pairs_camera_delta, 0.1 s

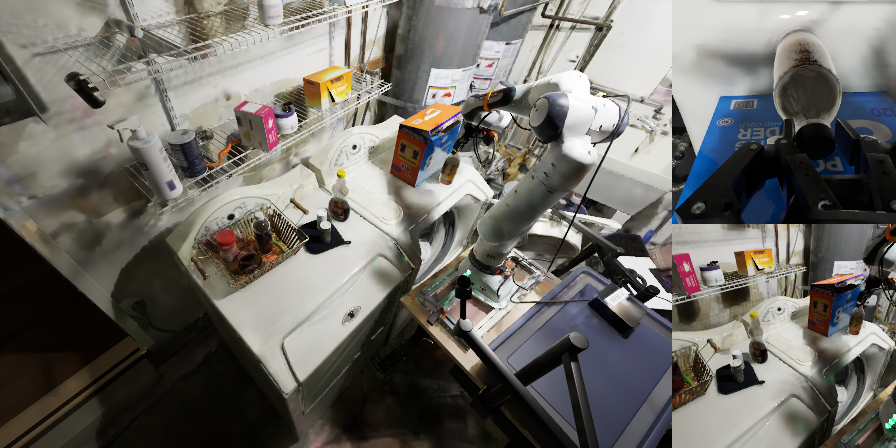R 543 -332 1420, -23 50 84, -72 49 -49, 36. Camera 988, 2 -67 -74

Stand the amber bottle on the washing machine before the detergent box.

position x=+0 y=-12 z=+4 rotation rx=+1.0 ry=-0.2 rz=-0.4 grip=-36
